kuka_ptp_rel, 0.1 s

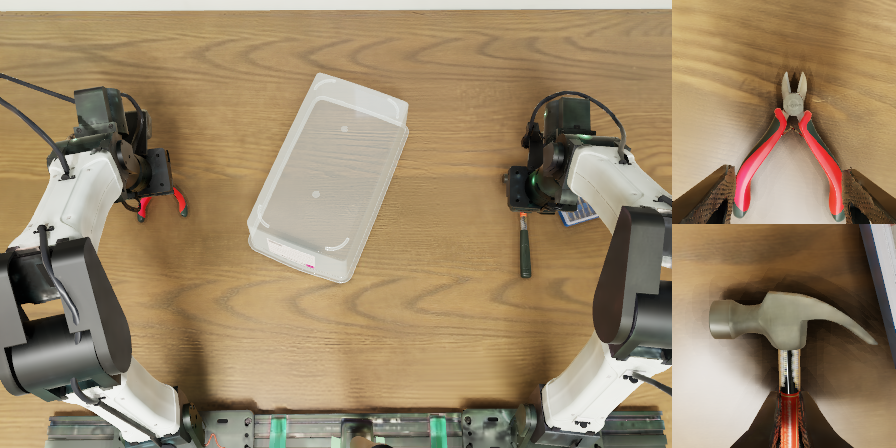R joints -5 110 67 -37 -1 -2, 368 -287 18, 15 -1 -99, -7 -100 0, 9. L joints 11 104 68 -34 2 3, 388 329 66, 32 4 -95, 14 -99 0, 52. Camera 26 35 898, 32 -1 -95, -1 -100 0

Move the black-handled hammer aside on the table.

R: PTP_REL {A1 0.25, A2 -1.11, A3 0.92, A4 -1.65, A5 0.09, A6 0.24}
R: GRIP(0.0)
L: GRIP(51.6)
